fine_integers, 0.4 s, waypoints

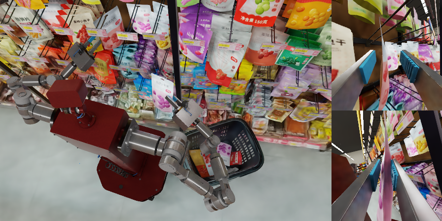R 240 -254 1040, 41 87 27, 87 -30 -38, 18. L 431 213 1094, 77 -53 36, -55 -83 -5, 44. Base. Head 19 26. Camera -218 -476 2044, 35 20 -92, 31 -95 -9
24044,-25407,104005,-13389,-5010,-13553,1804,43112,21291,109447,14777,-4994,21903,4401,0,0,0,3306,4548

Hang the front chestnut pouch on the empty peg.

24062,-25404,104004,-13389,-5014,-13561,324,39271,18893,109668,14846,-4994,21872,4408,0,0,0,3295,4569
